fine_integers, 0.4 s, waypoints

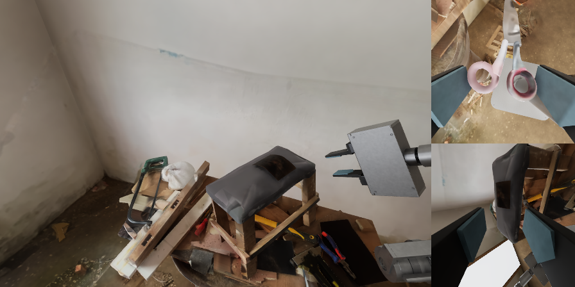R 478 -319 446, 62 44 -64, -52 -38 -77, 44. L 225 -11 63, 12 -52 -85, -97 -23 0, 73. Base. Camera 64 2 793, 82 -1 -57, 0 -100 1
47756,-31867,44616,-20667,10565,-4979,4445,22536,-1078,6267,21408,-16900,6104,7292,0,0,0

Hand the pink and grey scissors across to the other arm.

47739,-31780,44463,-20620,10648,-4874,4508,22287,-1272,6235,21286,-16984,6141,5540,-1,-4,2
